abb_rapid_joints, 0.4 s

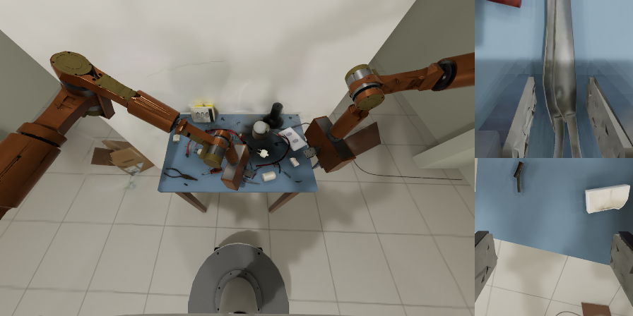R joints 34 49 -15 -110 89 73 -19, 560 -273 134, 1 0 -100, 97 26 1, 49. L joints -31 81 25 -98 -88 46 3, 529 -17 16, -8 -23 -97, -94 33 0, 21. Base. Head 0 62. Camera 299 2 640, 47 1 -88, 0 -100 0
T_ROB_R: MoveAbsJ [34.3,48.8,-15.4,-110.3,89.3,72.7,-19.3], vmax, fine, tool0;
T_ROB_R: g_MoveTo 48.8;
T_ROB_L: MoveAbsJ [-31.1,81.3,25.1,-97.5,-88.0,46.5,3.3], vmax, fine, tool0;
T_ROB_L: g_MoveTo 20.6;
Set_base [0.0,0.0,0.0];
Set_head [0.0,62.0];

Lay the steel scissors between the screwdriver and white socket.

T_ROB_L: MoveAbsJ [-31.3,81.3,25.0,-97.5,-88.0,46.7,3.3], vmax, fine, tool0;
T_ROB_L: g_MoveTo 25.1;
